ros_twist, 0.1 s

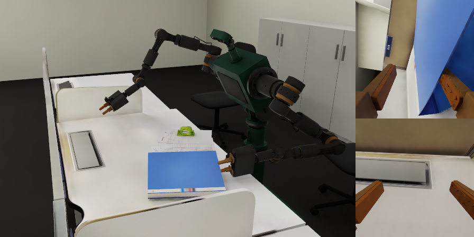R 706 -352 131, 86 6 -50, 8 -100 1, 72. L 335 431 84, 99 -8 -12, -14 -28 -95, 42. Camera 988 1673 812, -32 -88 -34, -94 35 0

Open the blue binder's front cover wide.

right_twist: {linear: {x: 0.000, y: 0.000, z: 0.000}, angular: {x: 0.00, y: 0.00, z: 0.00}}
right_gripper: {position: 0.072}
left_twist: {linear: {x: 0.007, y: 0.015, z: 0.044}, angular: {x: -0.72, y: 0.00, z: 0.03}}
left_gripper: {position: 0.024}
